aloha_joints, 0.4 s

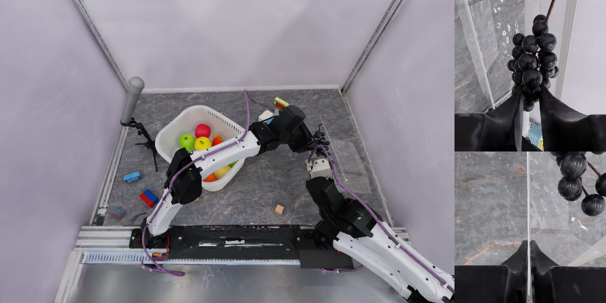R joints 43 25 28 -51 42 10, 172 -290 124, 83 -15 -54, 8 -92 38, 2. L joints -59 128 120 -24 6 -76, 279 -264 213, 33 -78 -53, 5 -55 83, 15. Camera -112 15 853, 50 3 -87, 1 -100 -3
[-1.036, 2.235, 2.095, -0.427, 0.109, -1.319, 0.18, 0.752, 0.440, 0.488, -0.884, 0.735, 0.181, 0.02]

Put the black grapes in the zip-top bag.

[-1.056, 2.341, 2.172, -0.435, 0.092, -1.332, 0.00, 0.752, 0.440, 0.488, -0.884, 0.735, 0.181, 0.00]
